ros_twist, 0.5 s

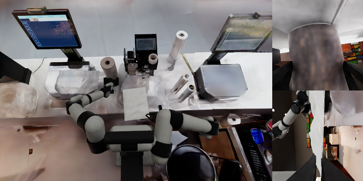R 183 -108 118, 30 95 0, -1 0 -100, 5. L 532 192 75, 79 13 -60, -4 99 15, 83. Camera -15 -30 1208, 35 0 -94, -2 -100 -1

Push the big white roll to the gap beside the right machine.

right_twist: {linear: {x: 0.000, y: 0.000, z: 0.000}, angular: {x: 0.00, y: 0.00, z: 0.00}}
right_gripper: {position: 0.000}
left_twist: {linear: {x: 0.064, y: 0.007, z: 0.002}, angular: {x: -0.02, y: -0.02, z: -0.01}}
left_gripper: {position: 0.082}
